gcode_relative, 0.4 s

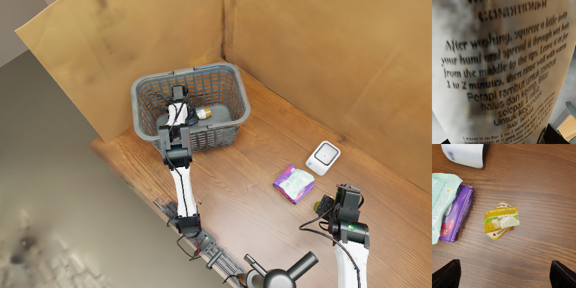R 363 -95 215, 52 8 -85, 21 -98 3, 68. L 380 598 48, 44 8 -89, 46 84 30, 35. Camera -59 40 1150, 32 31 -89, 66 -75 -2

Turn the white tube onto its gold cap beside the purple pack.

T1 G91 G1 X0.0 Y0.0 Z0.0 A0.0 B0.0 C0.0 S68.4
T2 G91 G1 X-6.2 Y-7.0 Z5.1 A-1.0 B1.4 C-1.0 S28.8
